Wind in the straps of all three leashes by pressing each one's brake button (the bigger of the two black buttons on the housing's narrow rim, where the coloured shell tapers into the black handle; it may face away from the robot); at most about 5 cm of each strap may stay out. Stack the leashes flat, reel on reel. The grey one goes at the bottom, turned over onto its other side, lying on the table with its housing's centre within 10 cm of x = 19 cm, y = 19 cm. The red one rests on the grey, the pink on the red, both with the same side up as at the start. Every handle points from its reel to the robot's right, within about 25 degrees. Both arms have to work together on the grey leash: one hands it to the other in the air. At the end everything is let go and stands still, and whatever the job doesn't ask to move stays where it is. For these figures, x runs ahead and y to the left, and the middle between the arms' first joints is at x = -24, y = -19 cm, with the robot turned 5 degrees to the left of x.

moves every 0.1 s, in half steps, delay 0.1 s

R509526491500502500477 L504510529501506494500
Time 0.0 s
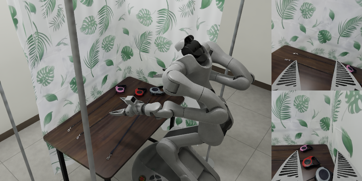C534 R542764697426533558562500579119e660716582 L466764590425535556548471582119e605717506

R519552481499504498477 L510518557502512489500
R527568476498504497490 L510514575503514488500e437566471
R518542484 L504504549504508495500e447538462
R517542485499502498477e511492505 L506506550502512496500
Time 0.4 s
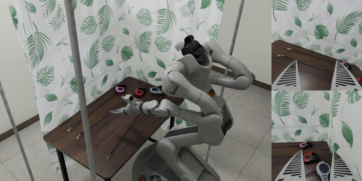C534 R545772694427534559563500578095e660714581 L467768599431540561551466579119e598725504

R520554480500504500477e508494504 L511518563503514490500
R523568474499504498491 L509520573503514488500
R515542484 L504510549503508493500e448548500
R517540485500502497477 L504508549503510493500e444546501
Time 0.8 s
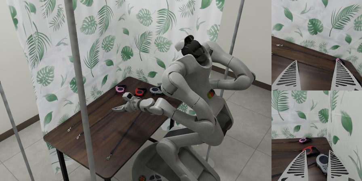C534 R548782691429535561565500576071e660713581 L469771610439543567555462574119e589736504

R520552480502502499477 L510518562502514489500
R522564476499504498490 L507520571503514488500
R511536487 L500508544503508493500
R511536487500502500477e503510508 L502508548503510493500
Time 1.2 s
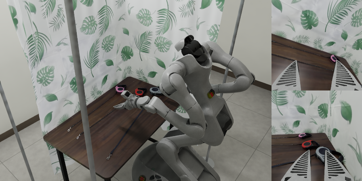C534 R552792687430536562566499575047e659713581 L471774621448546572558457569119e579746508

R517550483500504500477e501514509 L509516560502512489500e438546530
R521564475500504500490 L507518571503514488500e427550539
R511538485 L500510544501508494500
R509538486500502500477 L507510547503510493500
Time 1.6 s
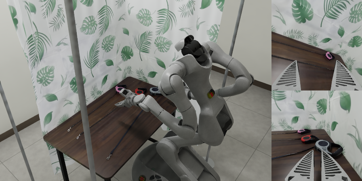C534 R556802684432536564568499573023e659716581 L472777632457548576559451564119e568754514

R516552481500502500477 L515518561503514488500e444528531
R521562478499504498494 L516518570503514488500e433530534
R511536487 L518518566502514489500
R499510496e506506508 L527518567502516486500
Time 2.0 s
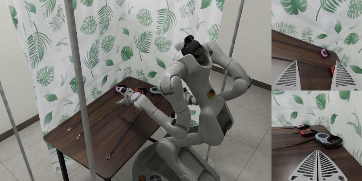C534 R560812680434537565570499572000e657719582 L475781643467550580560446558119e559759520

R496498501e510502510 L526516563503514488500
R497498500 L532514561499516496493e440508506
L541516559494518502493e431504493
L530520548490516507500
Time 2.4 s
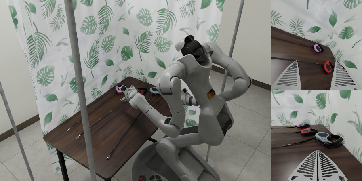C534 R559812680434537565570499572000e658719583 L483785656480551583563442551114e550762527

L537516545490518510491
L545518544489518513491
L545518541489518513500e439498505
L547516537489518513491e438496506
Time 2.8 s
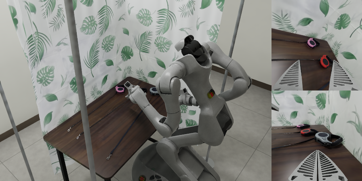C534 R559812680434537565570499572000e658719583 L492788666487556582573449546102e540763529

L546518533488518514491
L553514536489518513500
L553516536489516513491
L556516536489516513491e448496538
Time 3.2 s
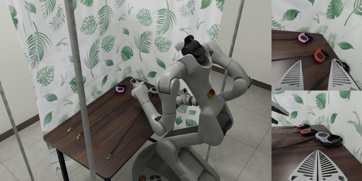C534 R559812680434537565570499572000e658719583 L504791673492561579582459540091e531763533

L556514536488518511500e443494541
L521510519491510509500
L526508523493510510491
L551512532490516510491e464492546
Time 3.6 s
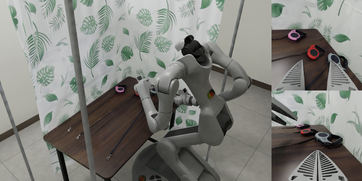C534 R559812680434537565570499572000e658719583 L512793679495566575588467535084e524762539

L558512539488518511495e456488559
L520506525494510509500
L529504526496510508491
L547512530493516510491
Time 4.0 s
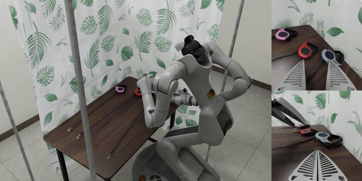C534 R559812680434537565570499572000e658719583 L523796685499570571593475526073e518760550

L560512538489518513495e483484572
L529506526493510507500
L530504528495510506491
L545510531491514509491
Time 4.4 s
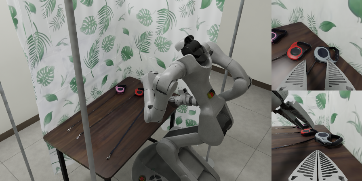C534 R559812680434537565570499572000e658719583 L533798691501574567597482518063e516758560

L560512538489518513500
L532504526494512509500e485478551
L534504527493512507491e480474551
L541512532491514511491
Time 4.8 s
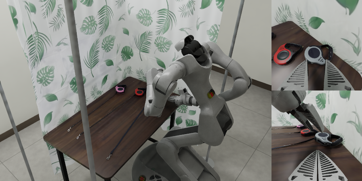C534 R559812680434537565570499572000e658719583 L543801696503578562599489509054e516755572

L553508538491516511495
L532502526496510508500
L525502521495508506491
L527506520495510506491e483464545
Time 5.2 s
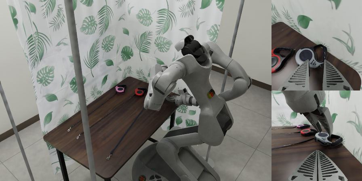C534 R559812680434537565570499572000e658719583 L551803701504582558600495501045e516749583

L527504520495510506495e476458545
L510502520497504507500
L509500516498504504500
L513502511498504504500e483470527
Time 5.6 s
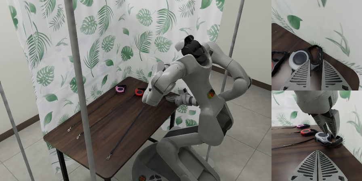C534 R559812680434537565570499572000e658719583 L557804705504584555600498495037e514743590

L509502509e477466526
L495500511498502504500
L497502510
L507502507
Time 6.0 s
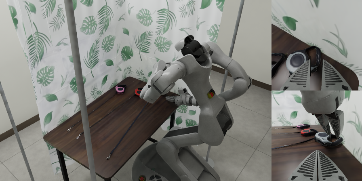C534 R559812680434537565570499572000e658719583 L559804706504584553600500493037e511738595

L511502505498504501500e483470520
L506502505e476464522
L487498509
L489498505
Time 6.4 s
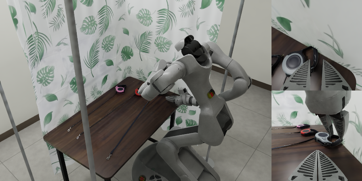C534 R559812680434537565570499572000e658719583 L561805707505585553600500491037e509734598

hold
hold
hold
L500522510
L501538519500498500500
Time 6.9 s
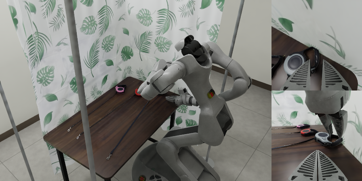C534 R559812680434537565570499572000e658719583 L561805708504585553600500491037e509733598

L500532520
L501524519
L500520517
L499516516e502482516
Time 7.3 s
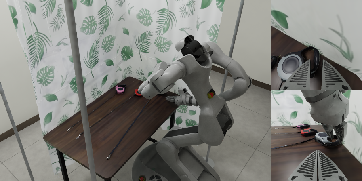C534 R559812680434537565570499572000e658719583 L561811710504585552600500492037e510732600

L499514513e501482514
L498508511
L500508510
L500506507
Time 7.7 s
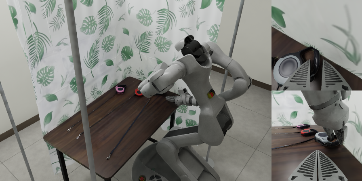C534 R559812680434537565570499572000e658719583 L561815713504585552600500492037e510729602

L500506507
L500506507
L499506508
L499504508
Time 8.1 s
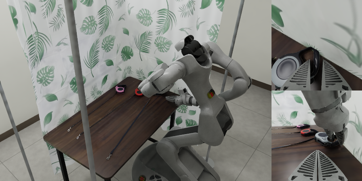C534 R559812680434537565570499572000e658719583 L561817714504585552600500492037e511728603

L499502506501500502462
L500498503501500502462
L500498500500500500479
L501498502500500500479
